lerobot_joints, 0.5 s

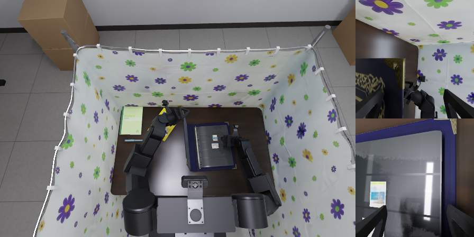R joints -7 32 16 -95 -50 -11 60, 421 -260 42, 46 31 -83, 9 -95 -31, 69. L joints 36 -14 -27 108 86 57 -52, 490 22 287, 46 -76 -45, 4 -49 87, 71. Camera 26 51 1289, 40 1 -92, -1 -100 -1
{"right_j1.pos": -6.8, "right_j2.pos": 32.1, "right_j3.pos": 16.0, "right_j4.pos": -94.8, "right_j5.pos": -50.3, "right_j6.pos": -11.2, "right_j7.pos": 59.7, "right_grip.pos": 69, "left_j1.pos": 36.3, "left_j2.pos": -13.6, "left_j3.pos": -26.6, "left_j4.pos": 108.2, "left_j5.pos": 85.8, "left_j6.pos": 57.3, "left_j7.pos": -52.5, "left_grip.pos": 71}

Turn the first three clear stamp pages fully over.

{"right_j1.pos": -6.5, "right_j2.pos": 31.6, "right_j3.pos": 16.5, "right_j4.pos": -92.1, "right_j5.pos": -50.4, "right_j6.pos": -9.8, "right_j7.pos": 58.2, "right_grip.pos": 70, "left_j1.pos": 36.3, "left_j2.pos": -13.6, "left_j3.pos": -26.6, "left_j4.pos": 108.2, "left_j5.pos": 85.8, "left_j6.pos": 57.3, "left_j7.pos": -52.5, "left_grip.pos": 71}
